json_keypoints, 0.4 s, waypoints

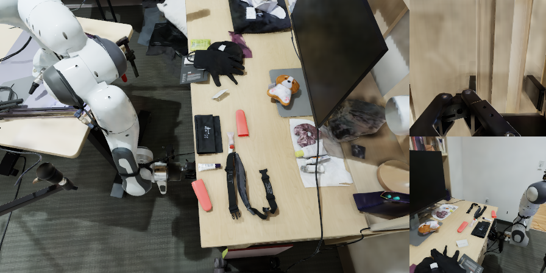R 592 -255 -114, 97 22 -9, 9 2 100, 60. Camera 638 -613 919, -8 44 -89, 98 18 0
{"arm": {"points": [475.8, -281.1, -103.6, 589.0, -255.6, -154.0, 595.9, -254.3, -74.4]}}

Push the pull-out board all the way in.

{"arm": {"points": [475.1, -282.4, -102.9, 588.2, -257.2, -153.5, 595.4, -256.2, -74.1]}}
